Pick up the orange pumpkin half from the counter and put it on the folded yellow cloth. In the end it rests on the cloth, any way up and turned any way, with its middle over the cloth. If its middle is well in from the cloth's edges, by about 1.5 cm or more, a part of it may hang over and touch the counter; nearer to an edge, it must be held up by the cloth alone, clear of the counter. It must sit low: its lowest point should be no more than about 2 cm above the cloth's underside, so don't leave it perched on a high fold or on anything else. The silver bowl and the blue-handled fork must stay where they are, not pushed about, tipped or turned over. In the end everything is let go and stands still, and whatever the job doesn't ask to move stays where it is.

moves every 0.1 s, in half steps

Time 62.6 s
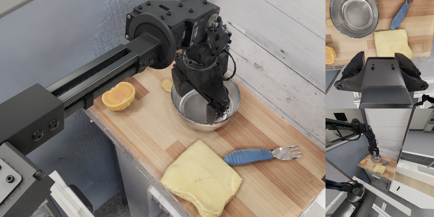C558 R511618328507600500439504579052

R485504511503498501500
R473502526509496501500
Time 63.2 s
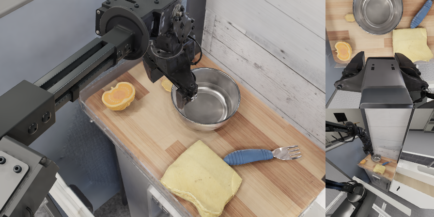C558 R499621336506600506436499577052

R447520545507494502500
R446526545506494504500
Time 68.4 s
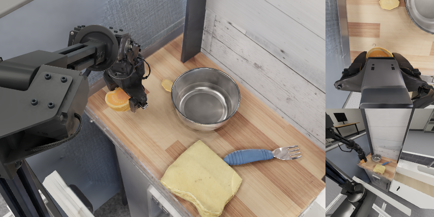C558 R484643347500599514430490571043

R566472451502506499490
R560480451
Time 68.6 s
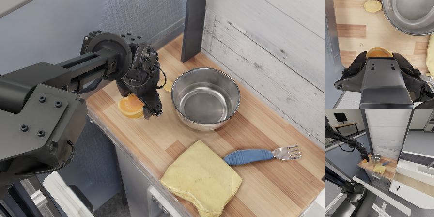C558 R489642342500599514431490571043

R541484470
R542488467
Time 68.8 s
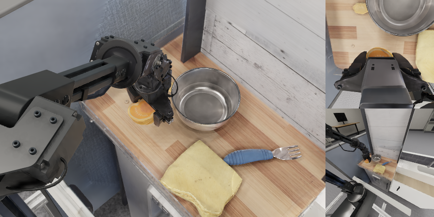C558 R493641339500599514431490572043

R551492456
R563492448
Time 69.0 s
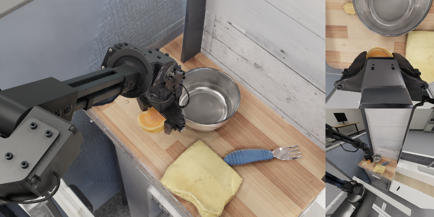C558 R498641335499599514430489571043

R542492467
R539496466
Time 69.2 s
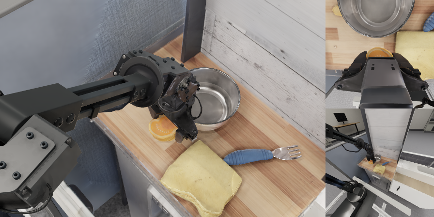C558 R501641332499599514431489572043

R549500456
R558502447
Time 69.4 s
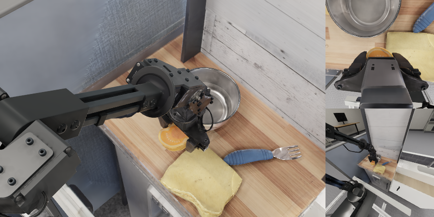C558 R506641327499599514430489571043

R539500466
R533506472
